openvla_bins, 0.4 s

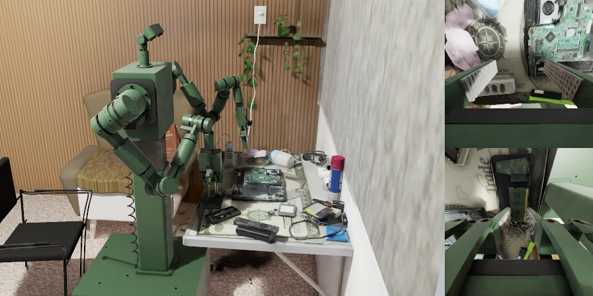R -44 188 1881, 4 82 58, -99 -4 13, 29. L 124 -15 2196, 17 93 32, -11 34 -93, 81. Camera 874, 0 -94 -34

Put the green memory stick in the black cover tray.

128 149 136 128 128 128 72 128 128 128 128 128 128 249
